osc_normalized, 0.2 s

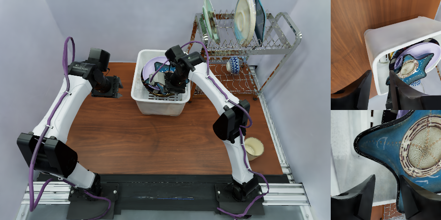R 436 -37 177, 24 30 -92, 95 11 29, 40. L 365 210 242, 43 -1 -90, 90 -5 43, 30. Camera -114 27 875, 52 -2 -85, 0 -100 2

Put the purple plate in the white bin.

[-0.106, -0.263, 0.126, 0.027, -0.052, -0.102, -0.05, 0.000, 0.000, 0.000, 0.000, 0.000, 0.000, 0.32]
